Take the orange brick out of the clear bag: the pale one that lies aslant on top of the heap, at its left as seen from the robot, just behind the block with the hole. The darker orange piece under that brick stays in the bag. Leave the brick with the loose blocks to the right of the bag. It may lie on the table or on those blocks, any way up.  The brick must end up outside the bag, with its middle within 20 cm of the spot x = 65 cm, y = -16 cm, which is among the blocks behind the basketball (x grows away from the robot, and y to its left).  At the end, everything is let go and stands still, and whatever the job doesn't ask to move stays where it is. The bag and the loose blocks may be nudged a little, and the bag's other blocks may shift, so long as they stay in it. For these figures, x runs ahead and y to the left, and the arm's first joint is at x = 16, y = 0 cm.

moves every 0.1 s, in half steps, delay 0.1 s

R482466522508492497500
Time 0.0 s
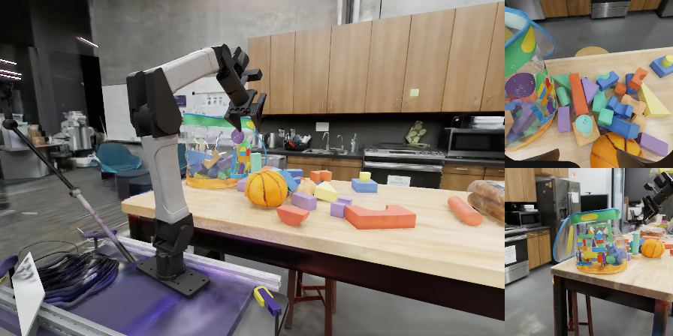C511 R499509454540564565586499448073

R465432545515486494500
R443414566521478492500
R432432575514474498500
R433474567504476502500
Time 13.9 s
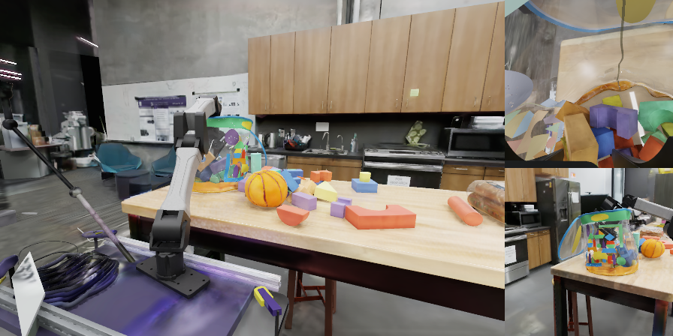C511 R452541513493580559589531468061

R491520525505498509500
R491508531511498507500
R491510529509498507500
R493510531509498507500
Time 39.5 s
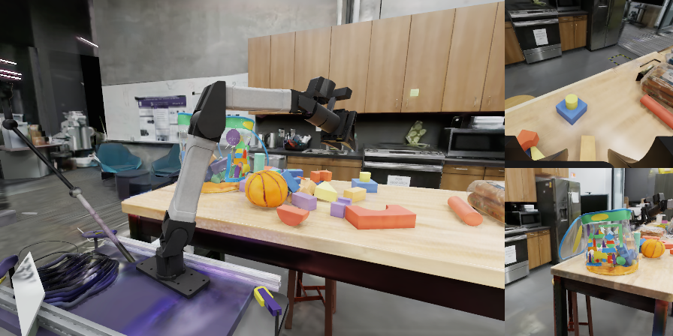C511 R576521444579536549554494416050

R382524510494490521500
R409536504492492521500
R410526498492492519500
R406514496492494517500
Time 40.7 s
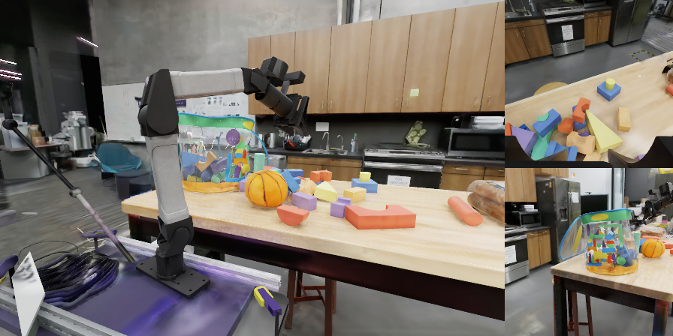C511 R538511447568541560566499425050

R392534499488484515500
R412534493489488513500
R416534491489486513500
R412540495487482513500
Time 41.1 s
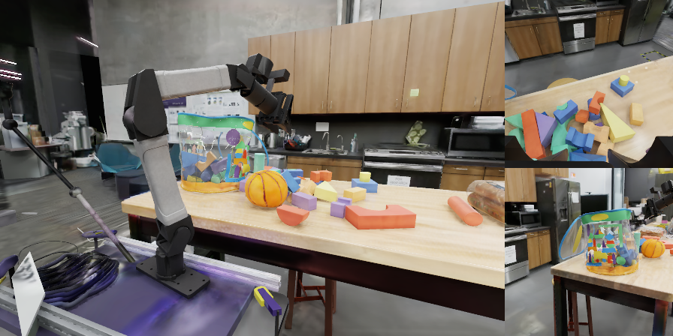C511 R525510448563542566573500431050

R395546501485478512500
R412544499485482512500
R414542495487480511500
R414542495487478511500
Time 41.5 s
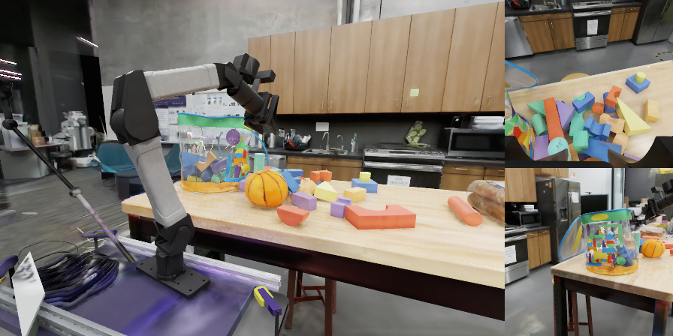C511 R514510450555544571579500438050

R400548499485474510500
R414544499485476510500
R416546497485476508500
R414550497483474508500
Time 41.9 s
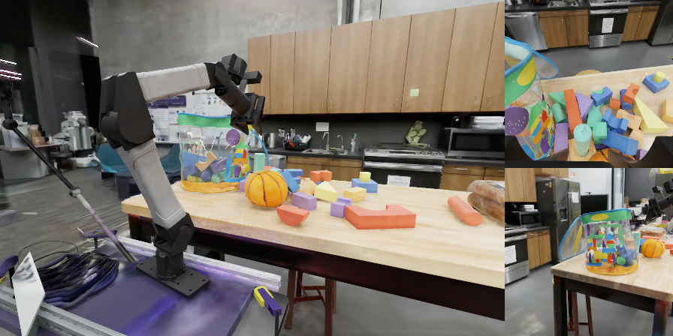C511 R501511452546545576586500448050

R400556499483468508500
R416550497483474508500
R420554494485474506500
R418558495485472506500
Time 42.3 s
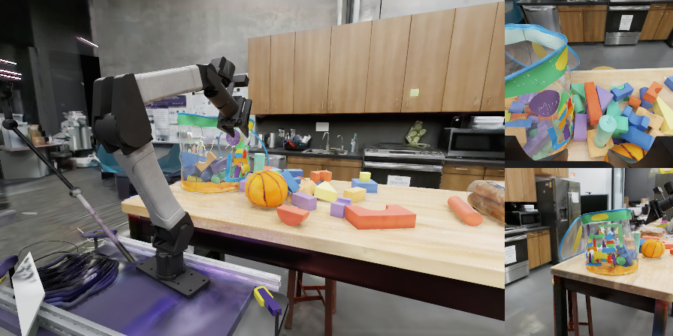C511 R490513454536547580591500459050

R402564498483466506500
R424552496485472504500
R430560495486472502500
R430572493486470502500
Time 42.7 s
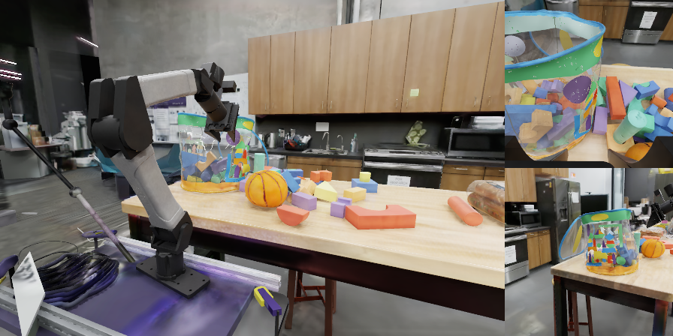C511 R479518456524550583596501472050

R418584495486464502500
R438560499490470501500
R451558503496472498500
R455564507500470496500
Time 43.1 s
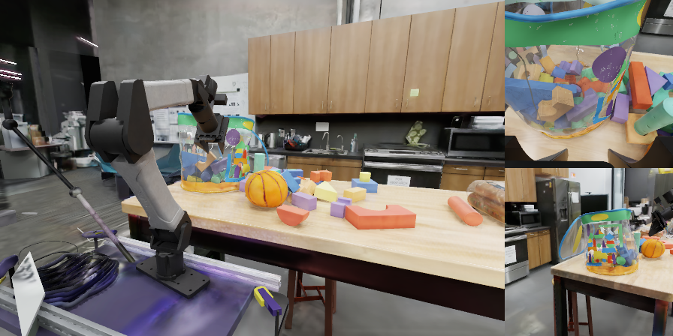C511 R469527455512556582599502484050

R447586506498464496500
R455566505498468496500
R461558522500470496500
R464554540505470494500
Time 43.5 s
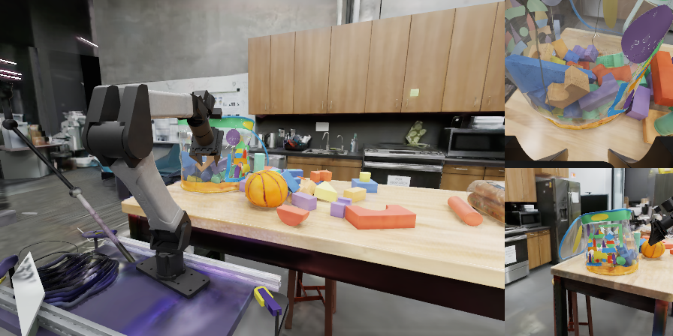C511 R463538455502559581600503495050

R466558541503472494500
R478556556500478496500
R491540569500484496500
R500524578502486496500
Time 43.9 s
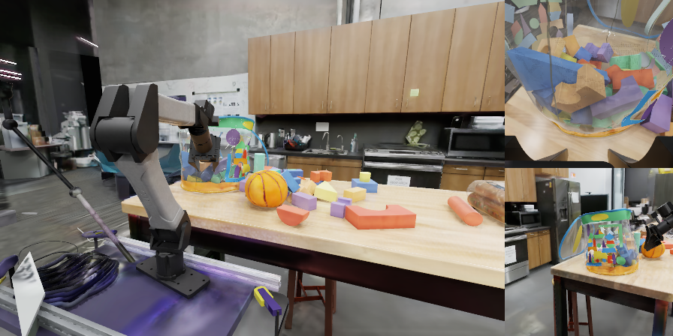C511 R460545461495558581600503504050

R504510577504486496500
R500488556509488495500
R502478553513488493500
R503480551513488493500
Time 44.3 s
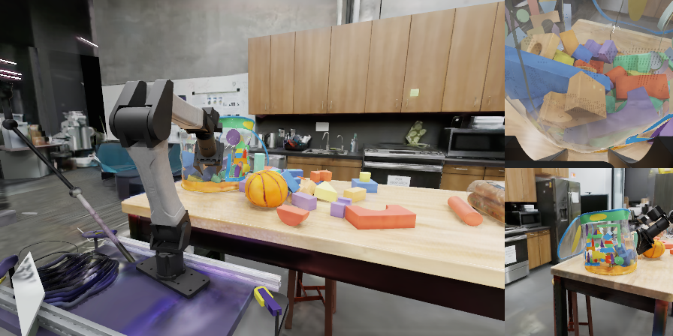C511 R461549470493561579600504506050

R506484555511488495500
R501486546511488495500
R502488538511490495500
R502490534509490495500
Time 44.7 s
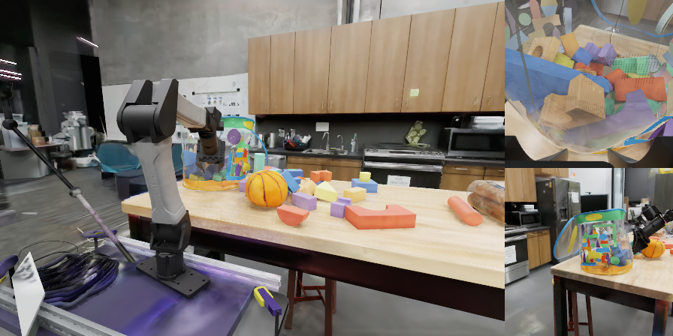C511 R462548475491560579600504508050

R504490535509490495500
R504490537509490495500
R505492533507490495500
R505492533507490495500
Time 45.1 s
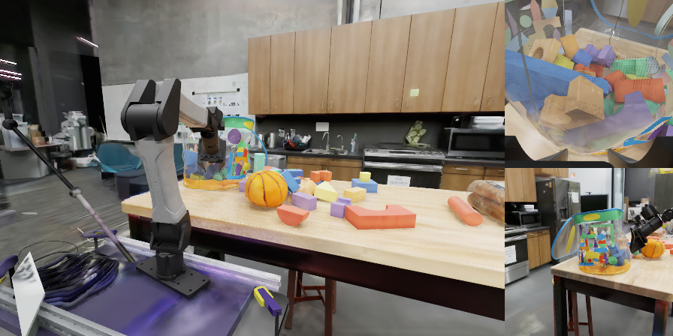C511 R462548478490559580600504509050

R505494531507492495500
R502496522507492495500
R502496518507492495500
R500496516505494494500
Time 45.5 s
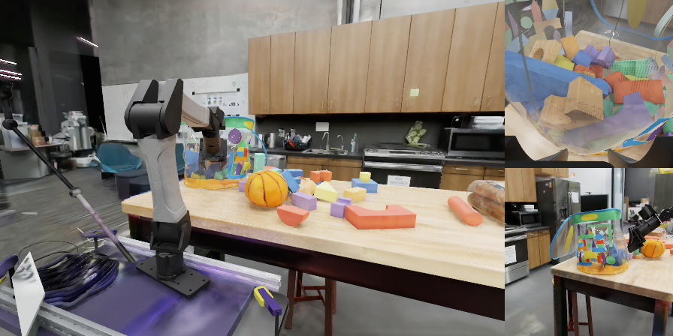C511 R463548481490559580599503510050

R500496516505494494500
R501496514505494494500
R501498512505494494500
R501498512504494496500
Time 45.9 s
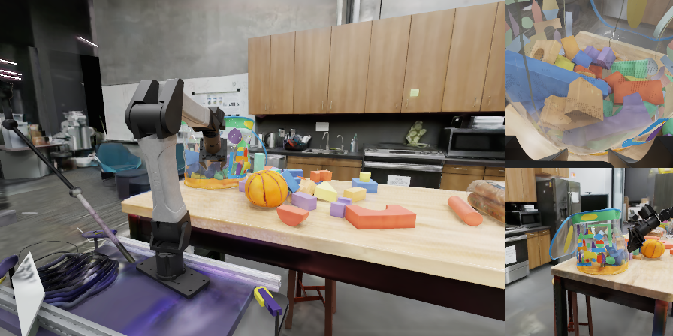C511 R463548481490559580599503511050

R499498510504494498500
R497498506
hold
hold
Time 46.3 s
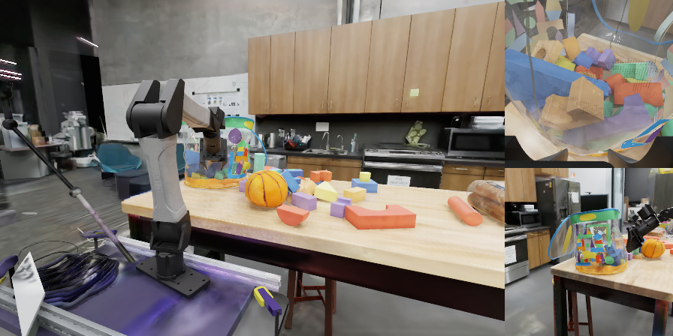C511 R463547483489558581599501513050

hold
R497482470
R494464439
R493448411
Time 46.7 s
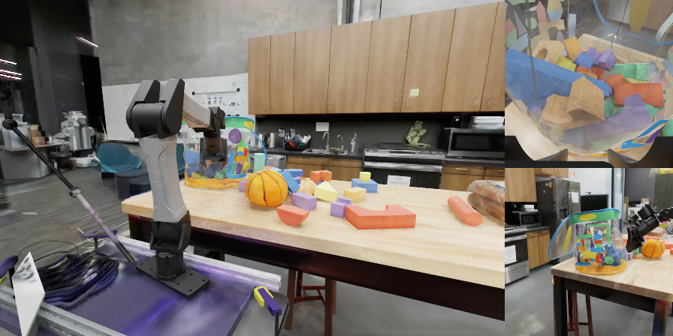C511 R463547482488557581599501514050

R490444386
R490478402490502501500
R489516428481502504500
R491542453475502505500
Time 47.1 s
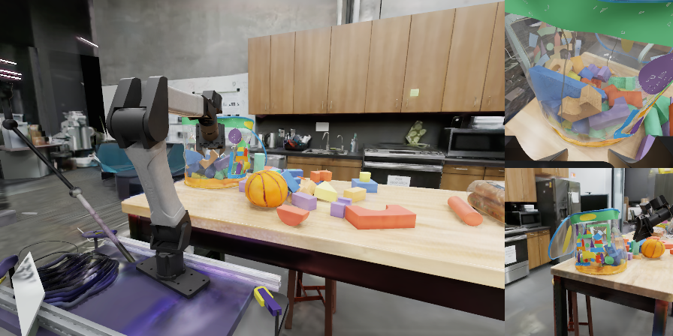C511 R463532473489548587599497514050

R494548459475502505500
R496544463477502504500
R495540467479502504500
R497536470481504504500
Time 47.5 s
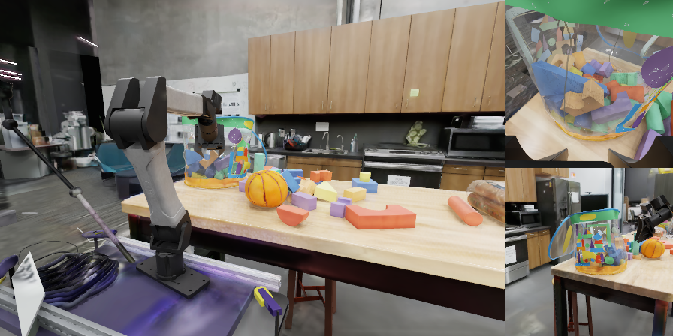C511 R462534471488552585599499515050

R499530476486504502500
R500524482490504501500
R501516488494504501500
R503504494
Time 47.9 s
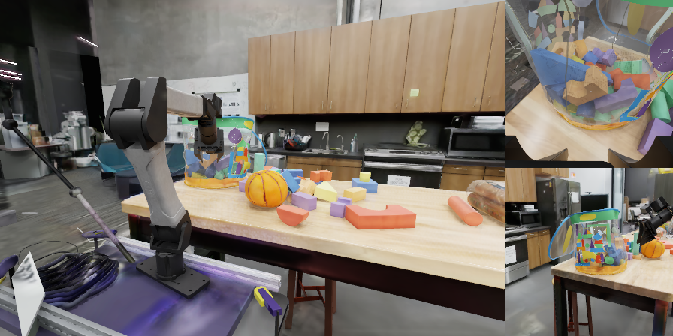C511 R462538468487557581599502515050

R504496498
R504492500
R504492502
R502494502
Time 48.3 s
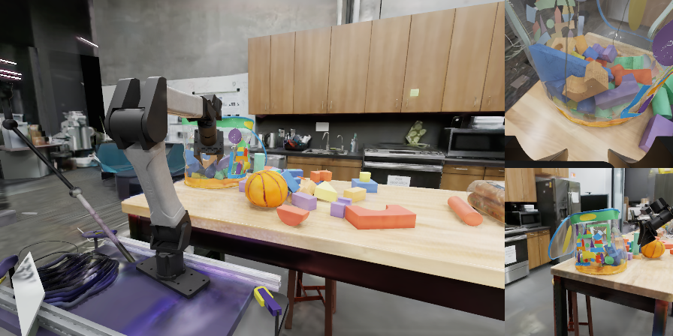C511 R462539468487558581599502514050

R502494502
R500496502
R500496502
R500498504
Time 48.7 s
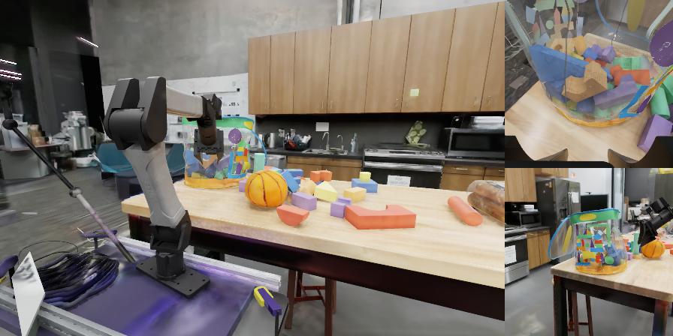C511 R462539468488558581599501514050

hold
hold
hold
hold
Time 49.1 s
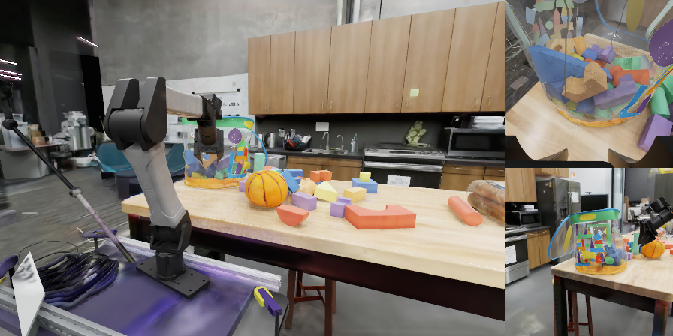C511 R462538467488557581599502513050

hold
hold
hold
hold
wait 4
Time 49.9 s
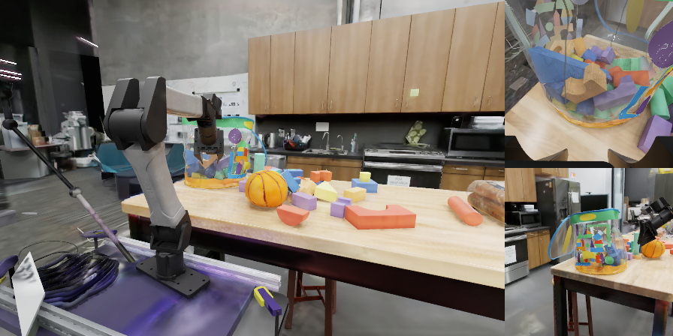C511 R462538468488557581599502513050

done
